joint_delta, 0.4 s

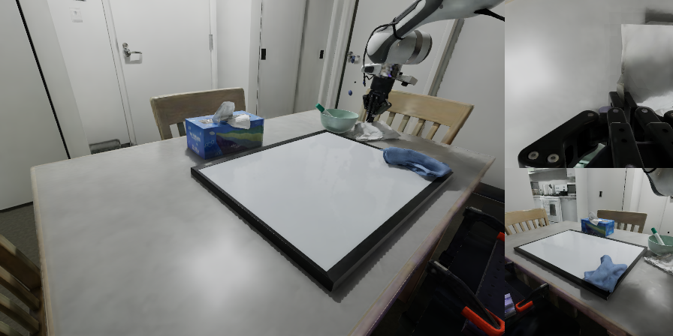R joints -41 58 4 -66 -2 129 -108, 617 -487 58, 8 -5 -100, -93 36 -9, 9. Camera 185 511 315, 67 -58 -46, -64 -77 4

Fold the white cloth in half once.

R497534506556506478489491
